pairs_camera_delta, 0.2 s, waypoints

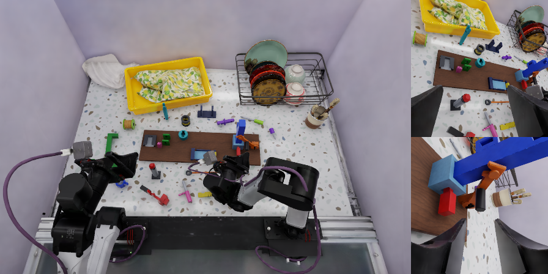R 139 70 973, 27 -80 54, 44 -39 -81, 37. L -251 58 777, 19 -75 64, 88 -16 -45, 85. Camera 966, 1 -49 -87

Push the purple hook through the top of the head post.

R: position x=+0 y=+0 z=+0 grip=+1 | L: position x=+0 y=+0 z=+0 rotation rx=+0.1 ry=+0.0 rz=+0.0
